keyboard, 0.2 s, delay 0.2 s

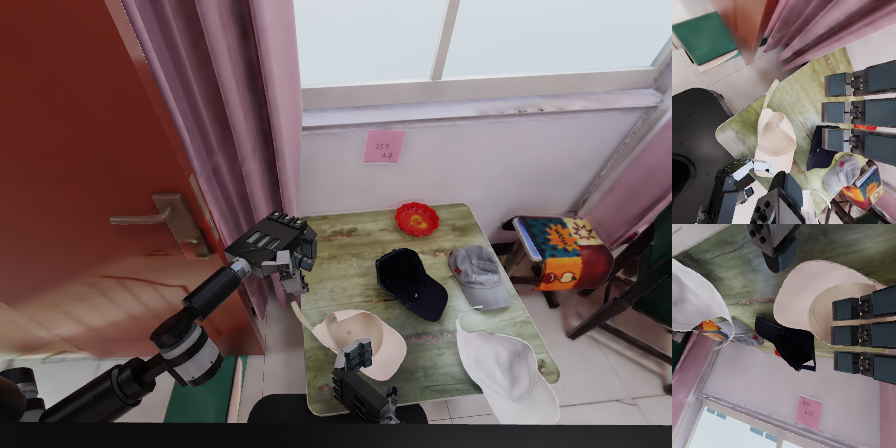R 122 926 258, 73 35 58, 52 25 -81, 75, tips -112 -54 138, -130 -138 137, -106 -158 137, -82 -178 129. L -81 637 393, 15 96 -22, -12 23 97, 55, tips -111 62 134, -117 124 136, -93 143 135, -69 162 127. Base. Camera 1076, 0 75 66, 100 0 0

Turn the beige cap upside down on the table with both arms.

R> a6 r47 s8 z10 thumb 0 2 1 index -5 -5 -1 middle -5 -6 -1 ring -4 -6 -1 L> x1
